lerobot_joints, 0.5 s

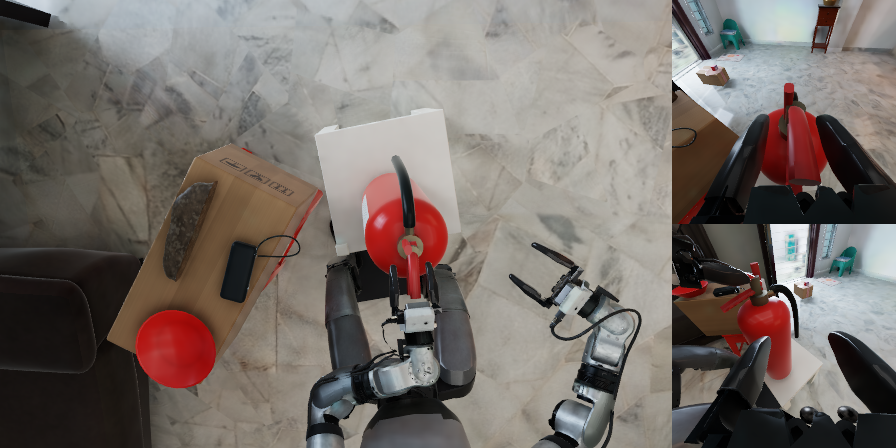R joints -9 -51 0 38 42 -12 72, 295 -266 844, 65 69 -30, 74 -68 3, 60. L joints -40 3 -55 -6 -56 30 80, 325 -61 859, 91 -7 -40, -7 -100 0, 50. Camera 625 -11 1757, -21 7 -97, -19 -98 -3
{"right_j1.pos": -9.2, "right_j2.pos": -50.9, "right_j3.pos": 0.4, "right_j4.pos": 38.0, "right_j5.pos": 41.9, "right_j6.pos": -12.0, "right_j7.pos": 72.5, "right_grip.pos": 77, "left_j1.pos": -39.7, "left_j2.pos": 3.1, "left_j3.pos": -55.4, "left_j4.pos": -6.1, "left_j5.pos": -56.5, "left_j6.pos": 29.5, "left_j7.pos": 79.8, "left_grip.pos": 64}

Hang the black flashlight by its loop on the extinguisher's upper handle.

{"right_j1.pos": -9.2, "right_j2.pos": -50.9, "right_j3.pos": 0.4, "right_j4.pos": 38.0, "right_j5.pos": 41.9, "right_j6.pos": -12.0, "right_j7.pos": 72.5, "right_grip.pos": 77, "left_j1.pos": -42.8, "left_j2.pos": 13.6, "left_j3.pos": -46.9, "left_j4.pos": -19.7, "left_j5.pos": -67.0, "left_j6.pos": 36.2, "left_j7.pos": 74.9, "left_grip.pos": 100}
